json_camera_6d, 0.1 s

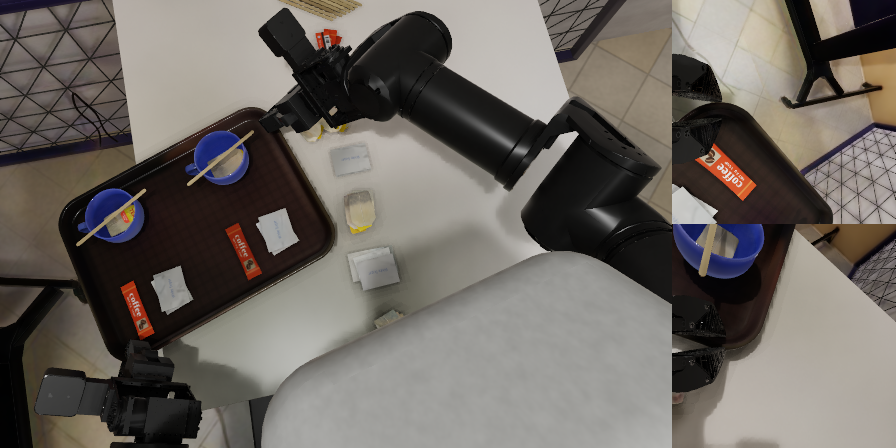R -120 -187 895, -55 0 84, 60 -70 39, 9. L -331 213 811, -50 -6 86, 26 -96 8, 15. Camera 875, 0 -19 -98
{"right": {"position": [-0.120, -0.187, 0.895], "rotation": [-0.585, -0.713, -0.386, 0.598, -0.701, 0.389], "gripper": 0.009}, "left": {"position": [-0.331, 0.213, 0.811], "rotation": [-0.824, -0.260, -0.503, 0.256, -0.963, 0.079], "gripper": 0.015}}

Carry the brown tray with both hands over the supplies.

{"right": {"position": [-0.117, -0.188, 0.900], "rotation": [-0.592, -0.711, -0.380, 0.598, -0.704, 0.384], "gripper": 0.000}, "left": {"position": [-0.326, 0.220, 0.819], "rotation": [-0.831, -0.267, -0.488, 0.258, -0.962, 0.087], "gripper": 0.000}}
